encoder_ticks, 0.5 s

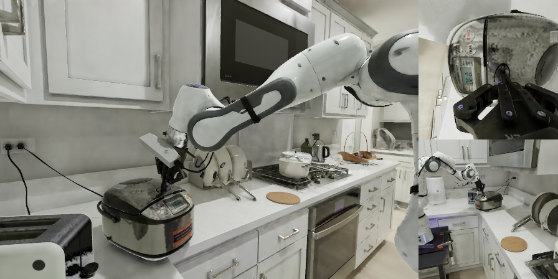R joints -19 9 48 -112 -21 140 111, 618 293 220, 42 10 -90, 85 30 43, 0. Camera -2 572 431, 80 -60 -8, -60 -80 1
1833,2145,2590,779,1805,3644,3314,0

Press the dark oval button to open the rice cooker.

1831,2146,2591,771,1812,3650,3311,0
